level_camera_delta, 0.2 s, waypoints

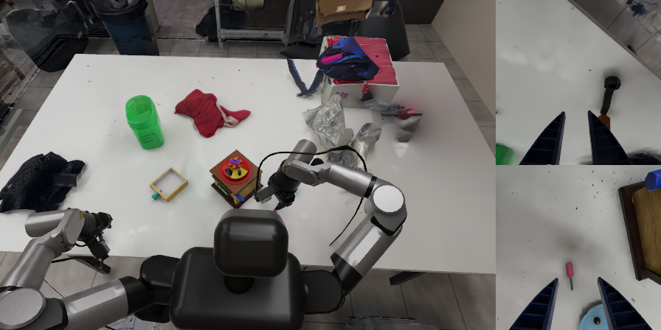R 97 973 471, -23 97 -4, -49 -8 87, 46. L -524 969 363, -4 96 28, -81 14 -58, 26. Camera 1051, 0 83 55, 100 0 0

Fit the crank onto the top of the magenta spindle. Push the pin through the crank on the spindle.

R501502499500498498502 L493502496499501503499
